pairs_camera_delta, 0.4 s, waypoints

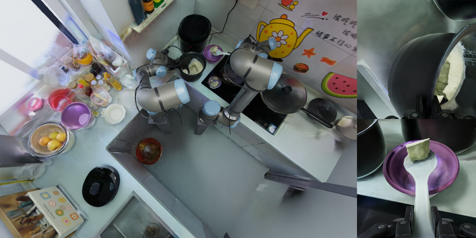R 446 -540 1227, -65 -11 75, 45 -85 27, 26. L 7 -438 1220, 63 -2 78, 70 -42 -58, 14. Camera 1207, -3 -26 -97

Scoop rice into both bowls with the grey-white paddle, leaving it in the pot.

R: position x=-12 y=-5 z=+15 rotation rx=-4.7 ry=+12.6 rz=-3.9 grip=-26 | L: position x=+0 y=+0 z=+0 grip=-14
